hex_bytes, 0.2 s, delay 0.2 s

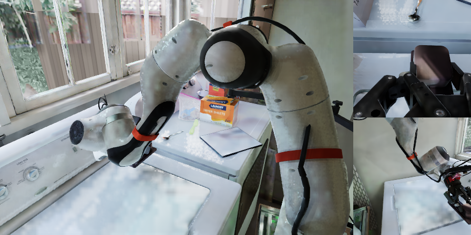R -135 528 801, 41 59 69, 86 1 -52, 50. Camera 606, 0 44 90, 100 0 0

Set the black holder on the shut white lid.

74278E7528098097EDE34
